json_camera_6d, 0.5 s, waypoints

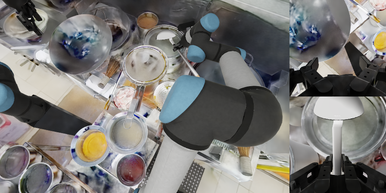R 200 -298 840, -26 4 96, 90 -34 26, 17. L -454 -302 583, 1 36 93, 31 88 -35, 85. Camera 929, 0 -37 -93
{"right": {"position": [0.200, -0.298, 0.840], "rotation": [-0.338, -0.940, -0.052, 0.904, -0.340, 0.259], "gripper": 0.017}, "left": {"position": [-0.454, -0.302, 0.583], "rotation": [0.950, -0.293, 0.109, 0.312, 0.885, -0.345], "gripper": 0.085}}

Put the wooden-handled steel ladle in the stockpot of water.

{"right": {"position": [0.180, -0.315, 0.869], "rotation": [-0.398, -0.915, -0.060, 0.862, -0.395, 0.316], "gripper": 0.000}, "left": {"position": [-0.454, -0.302, 0.583], "rotation": [0.950, -0.293, 0.108, 0.312, 0.885, -0.345], "gripper": 0.085}}
